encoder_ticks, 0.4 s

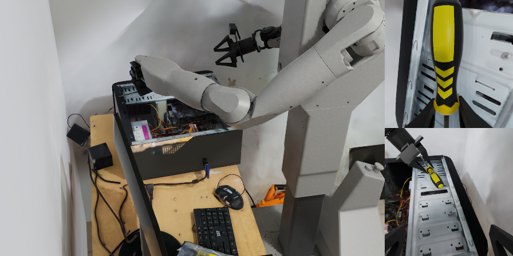R joints 56 0 -17 142 -13 -17 3, 291 -333 276, 93 -12 -35, -13 -99 1, 89. L joints 51 -1 -68 -58 -34 -25 57, 582 -300 176, -6 -56 -82, -29 80 -53, 25. Camera 710 1478 1378, -14 -78 -62, -98 17 0
2687,2046,1854,3663,1903,1851,2082,89,2623,2032,1272,1393,1661,1761,2697,25

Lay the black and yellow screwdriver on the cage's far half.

2687,2046,1854,3663,1903,1851,2082,89,2621,2032,1269,1402,1657,1752,2683,0
